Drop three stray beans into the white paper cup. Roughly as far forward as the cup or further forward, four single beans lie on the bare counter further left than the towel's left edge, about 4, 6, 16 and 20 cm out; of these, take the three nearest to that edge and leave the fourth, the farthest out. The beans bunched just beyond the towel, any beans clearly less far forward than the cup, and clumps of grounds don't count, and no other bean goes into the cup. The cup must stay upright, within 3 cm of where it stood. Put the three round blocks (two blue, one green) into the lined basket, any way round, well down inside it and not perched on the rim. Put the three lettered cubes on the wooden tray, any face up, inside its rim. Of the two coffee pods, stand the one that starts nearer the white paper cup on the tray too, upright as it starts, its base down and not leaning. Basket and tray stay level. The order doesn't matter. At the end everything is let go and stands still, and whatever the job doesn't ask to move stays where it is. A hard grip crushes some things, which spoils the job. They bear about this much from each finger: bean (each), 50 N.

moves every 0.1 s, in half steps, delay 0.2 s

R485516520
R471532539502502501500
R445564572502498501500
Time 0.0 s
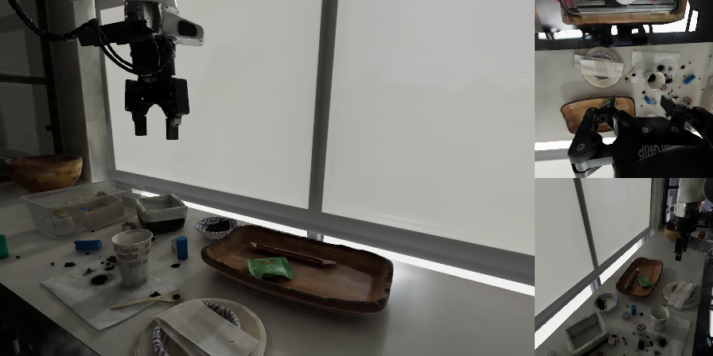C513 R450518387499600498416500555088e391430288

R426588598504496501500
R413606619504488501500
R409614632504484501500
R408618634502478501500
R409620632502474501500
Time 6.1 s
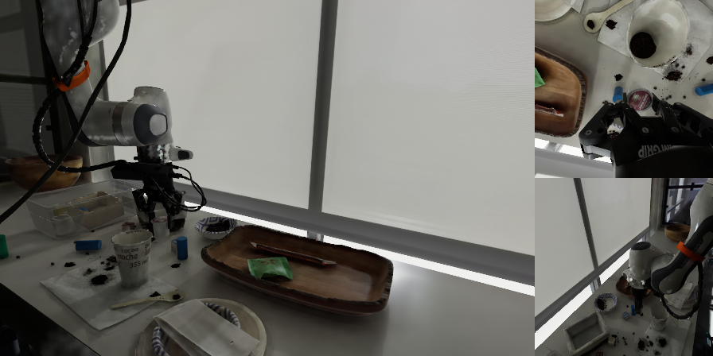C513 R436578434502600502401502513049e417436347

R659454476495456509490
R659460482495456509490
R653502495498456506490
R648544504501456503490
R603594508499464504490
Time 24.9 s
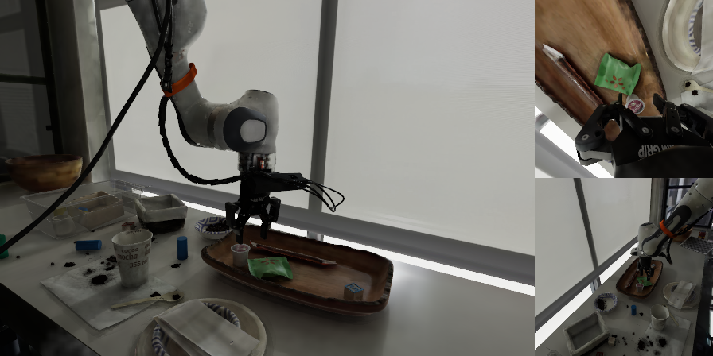C513 R490581420496600500416497446065e437443346

R351504569503504490500
R353506572502504492500
R371504567504506493500
R389504563505506491500
R423504551505506491500
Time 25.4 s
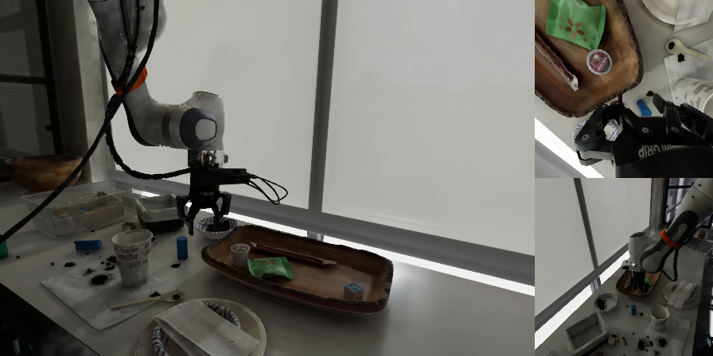C513 R455582433496600498416496446065e427441350

R449504540505506491500
R480504529504506493500
R500504521504504493500
R511506518506504494500
R513506517506504494500
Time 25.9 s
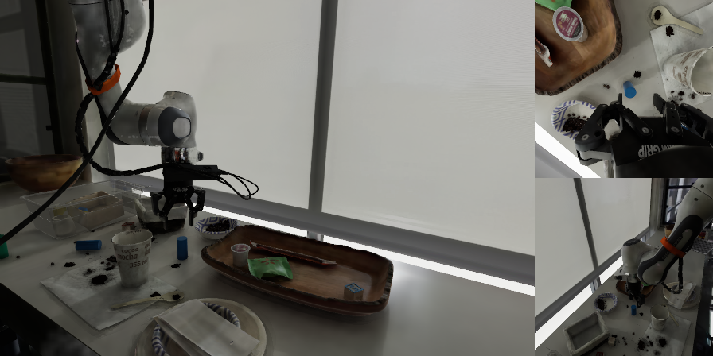C513 R442582438497600498416496446065e423441352

R513506517506504494500
R511506516504504493500
R510506514504504495500
R507506511
R504506508
R501504504
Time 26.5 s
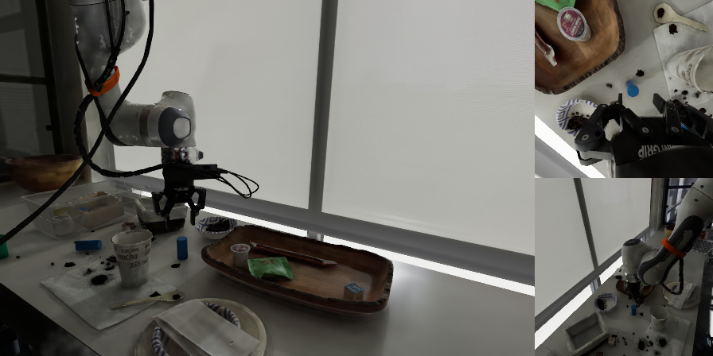C513 R443582439499600500415499447065e423441352

R499502504
R499500504
R499498504
R501498503
R501498503
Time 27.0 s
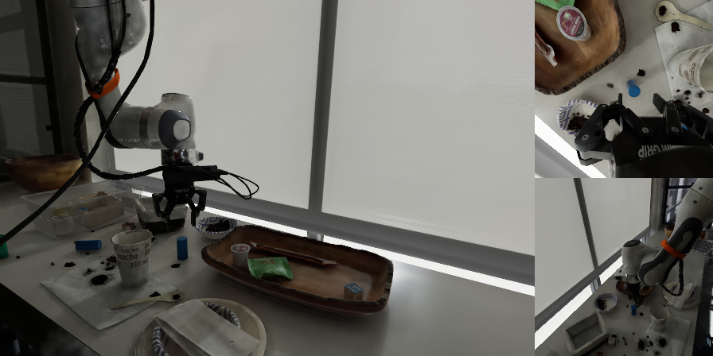C513 R444583440500600500415500448065e423441353

hold
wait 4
R504514499
R508528501501500498500
R508542502
R506552506
